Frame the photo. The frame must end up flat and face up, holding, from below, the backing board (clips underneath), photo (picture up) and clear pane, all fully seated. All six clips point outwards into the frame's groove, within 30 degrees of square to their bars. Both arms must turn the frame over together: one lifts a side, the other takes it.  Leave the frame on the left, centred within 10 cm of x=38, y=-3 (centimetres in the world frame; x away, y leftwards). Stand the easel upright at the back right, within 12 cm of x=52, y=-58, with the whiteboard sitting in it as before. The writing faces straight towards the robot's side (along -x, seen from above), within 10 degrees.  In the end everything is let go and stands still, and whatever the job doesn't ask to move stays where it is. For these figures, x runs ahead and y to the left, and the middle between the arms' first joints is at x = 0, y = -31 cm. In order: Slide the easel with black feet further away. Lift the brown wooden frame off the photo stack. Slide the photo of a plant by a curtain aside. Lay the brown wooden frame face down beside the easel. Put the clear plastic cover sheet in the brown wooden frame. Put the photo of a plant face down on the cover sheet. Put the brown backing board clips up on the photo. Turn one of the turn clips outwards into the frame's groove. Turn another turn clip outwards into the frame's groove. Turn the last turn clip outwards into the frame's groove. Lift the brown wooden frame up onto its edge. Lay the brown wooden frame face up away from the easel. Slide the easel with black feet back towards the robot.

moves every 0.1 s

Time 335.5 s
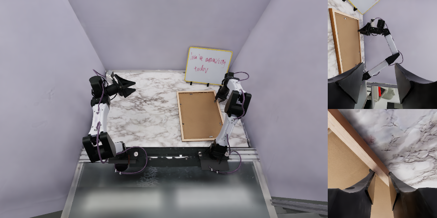C560 R612736404508598518587502450026 L457657380579511561513401501060

R485485497504493495491
R483485495504494496492
R480485494504494497493
R481486494502495499490
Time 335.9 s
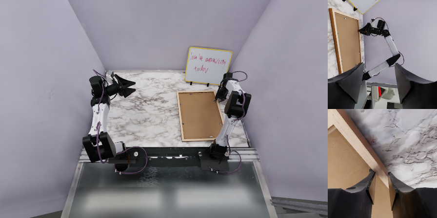C560 R612735404512597522589499454024 L457657380579511561513401501060

R481486494501496501490
R481486493500497502504
R481486493500498502500
R481486493500498502500
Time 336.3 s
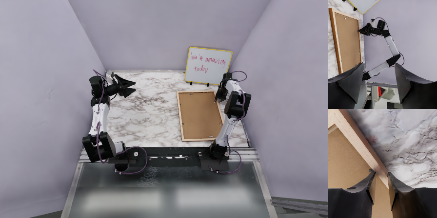C560 R612735404513596523590499456024 L457657380579511561513401501060

R481486493500498502500
R482487493500498503500
R486487494
R494488495
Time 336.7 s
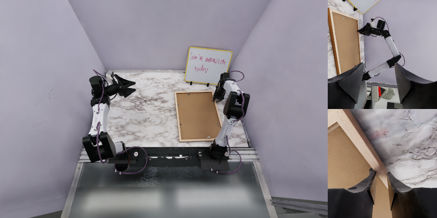C560 R607734403511597523591500459020 L457657380579511561513401501060

R500489497
R503492499
R505498501
R500500500500500500500
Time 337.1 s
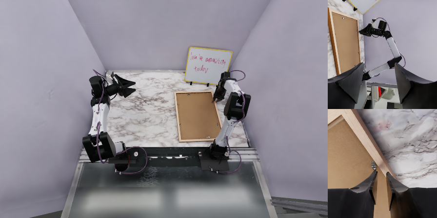C560 R605732402509597523591502458018 L457657380579511561513401501060

R500500500
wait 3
R499499498498493497500
R497499496496486495500
R494498497495482492500
R492497500496478491500
